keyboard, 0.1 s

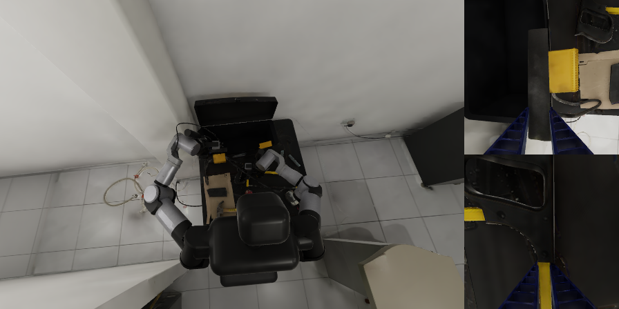R 154 1322 370, -16 99 2, 7 0 100, 16. L -152 1080 434, 33 91 24, 10 22 -97, 27. Camera 1369, -2 94 35, 100 2 0

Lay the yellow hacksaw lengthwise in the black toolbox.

R> d5 r14 s2 x16 L> d1 f6 w14 i2 j2 x27
